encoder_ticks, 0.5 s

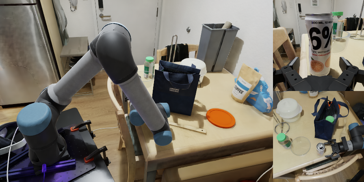R joints -211 -43 105 19 10 -260, 541 115 55, 53 83 -18, 84 -54 -1, 85. Camera 55 -607 675, 46 68 -57, 84 -55 2
-352,1556,3239,2269,2164,-915,85

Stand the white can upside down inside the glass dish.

-308,1542,3232,2104,2176,-730,85
